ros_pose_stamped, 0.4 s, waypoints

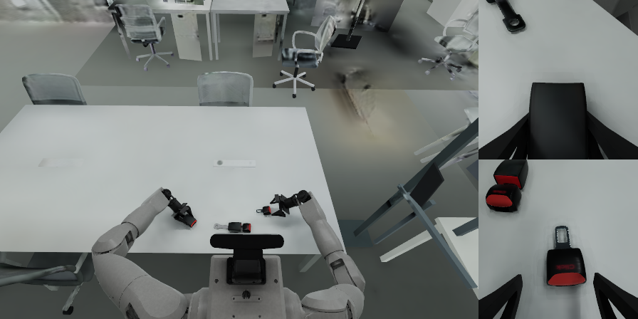R 570 -188 58, -1 77 -64, 100 1 0, 71. L 512 303 22, -45 -62 -65, -81 58 1, 51. Camera -43 25 1311, 62 -1 -79, 0 -100 1
right_pose: {position: {x: 0.5699, y: -0.1881, z: 0.0580}, orientation: {x: -0.637, y: -0.644, z: -0.296, w: 0.302}}
right_gripper: {position: 0.0713}
left_pose: {position: {x: 0.5119, y: 0.3032, z: 0.0222}, orientation: {x: 0.416, y: -0.806, z: 0.190, w: 0.376}}
left_gripper: {position: 0.0509}

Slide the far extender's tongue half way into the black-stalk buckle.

right_pose: {position: {x: 0.5800, y: -0.1682, z: 0.0258}, orientation: {x: -0.613, y: -0.668, z: -0.291, w: 0.306}}
right_gripper: {position: 0.0718}
left_pose: {position: {x: 0.5122, y: 0.2994, z: 0.0220}, orientation: {x: 0.414, y: -0.807, z: 0.191, w: 0.376}}
left_gripper: {position: 0.0350}
